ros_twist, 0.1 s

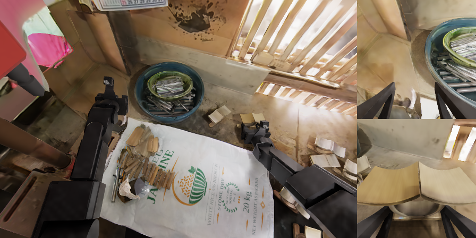R 579 -327 46, 95 5 -32, 5 -100 1, 67. L 613 265 214, 85 6 -52, -1 -99 -13, 57. Base. Camera 218 24 726, 50 -1 -87, 0 -100 1

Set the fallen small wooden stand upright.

right_twist: {linear: {x: 0.024, y: 0.018, z: 0.009}, angular: {x: 0.03, y: -0.03, z: 0.00}}
right_gripper: {position: 0.026}
left_twist: {linear: {x: 0.000, y: 0.000, z: 0.000}, angular: {x: 0.00, y: 0.00, z: 0.00}}
left_gripper: {position: 0.058}
cmd_vel: {linear: {x: 0.000, y: 0.000}, angular: {z: 0.00}}
